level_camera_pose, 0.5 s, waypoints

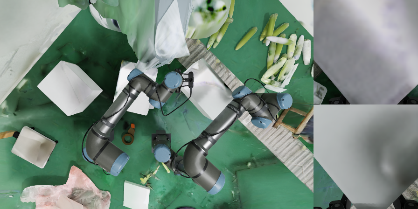R 487 1041 -67, -34 94 -2, -3 1 100, 60. L 140 1040 40, 25 97 0, 3 -1 -100, 63. Camera 1565, 0 99 -10, 100 0 0
R622760233466594498497501600060 L535760260525597500503499400063

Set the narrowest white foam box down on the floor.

R631774232466594499496500600051 L545773257526597500503499400054
